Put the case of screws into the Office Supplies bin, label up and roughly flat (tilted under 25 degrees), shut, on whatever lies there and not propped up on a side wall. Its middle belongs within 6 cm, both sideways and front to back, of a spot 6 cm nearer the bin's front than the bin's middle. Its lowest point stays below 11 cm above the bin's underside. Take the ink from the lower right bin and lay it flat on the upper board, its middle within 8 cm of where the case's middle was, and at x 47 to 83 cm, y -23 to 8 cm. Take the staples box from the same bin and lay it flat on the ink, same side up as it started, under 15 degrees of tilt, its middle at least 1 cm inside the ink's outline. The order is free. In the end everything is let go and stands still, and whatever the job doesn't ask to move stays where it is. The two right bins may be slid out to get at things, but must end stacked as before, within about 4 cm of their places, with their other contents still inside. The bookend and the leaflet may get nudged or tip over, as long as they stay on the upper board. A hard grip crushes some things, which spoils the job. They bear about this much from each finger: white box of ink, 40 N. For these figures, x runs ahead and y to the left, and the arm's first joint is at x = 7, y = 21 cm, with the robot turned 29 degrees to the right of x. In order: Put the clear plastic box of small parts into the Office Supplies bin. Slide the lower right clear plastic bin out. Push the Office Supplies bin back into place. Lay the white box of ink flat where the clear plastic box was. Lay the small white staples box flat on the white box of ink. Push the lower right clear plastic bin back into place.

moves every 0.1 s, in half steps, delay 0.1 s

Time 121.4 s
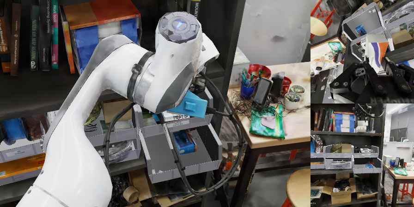C543 R518638413504585553402492520034e453633289

R482402559500452494490
R484444587494464496490
R487478603490474495490
R494498596490484495490
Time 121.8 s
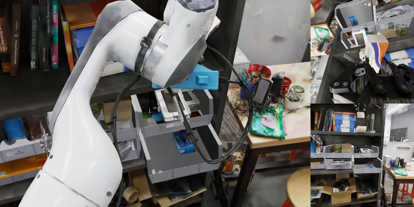C543 R513625420492583556400493496034e458632298

R494508594490488495490
R494508588490490495490
R495506576490490497490
R493506578490490495490
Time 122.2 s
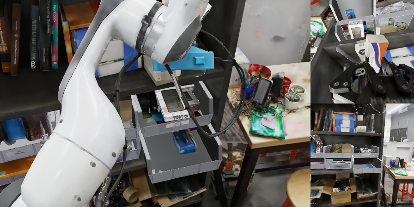C543 R510627435489584553401494488034e460631313

R493506584490490495490
R493506578492492495490
R493508580492492495490
R493508576490494493490
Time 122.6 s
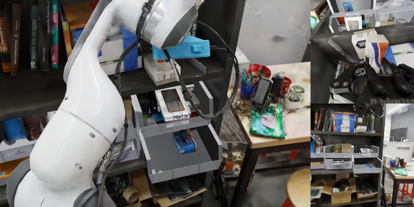C543 R507628447485585550402493482034e460632327

R496506568490494493490
R505504544492498494490
R510510535492498494490
R510514525492500494490
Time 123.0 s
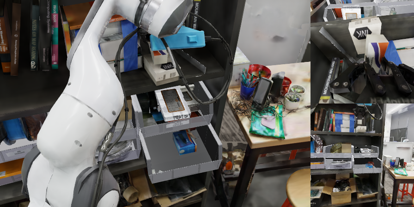C543 R504630457483586548403493478034e461635339

R509512513494500496490
R510516503494500496490
R510518495
R513518491
